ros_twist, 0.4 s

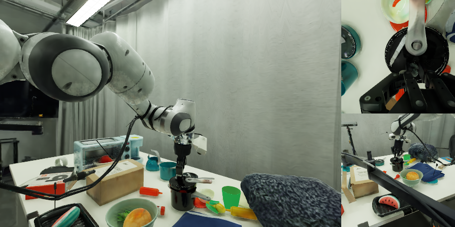R 755 74 127, 11 17 -98, -83 -52 -19, 20. Camera 192 -406 429, 72 69 -3, 69 -72 1

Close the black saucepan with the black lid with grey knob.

twist: {linear: {x: 0.000, y: 0.000, z: 0.000}, angular: {x: 0.00, y: 0.01, z: 0.00}}
gripper: {position: 0.000}
